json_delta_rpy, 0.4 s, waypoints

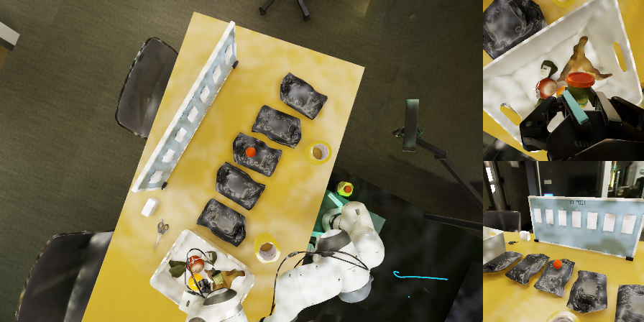R 438 488 206, -2 4 -100, -81 59 4, 41. Camera 529 31 1432, 3 -6 -100, -89 -46 0

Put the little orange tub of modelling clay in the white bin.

{"arm": {"position": {"x": -12.9, "y": 53.9, "z": -58.2}, "rotation": {"roll": -1.9, "pitch": -1.1, "yaw": -0.6}, "grip": 0.01}}
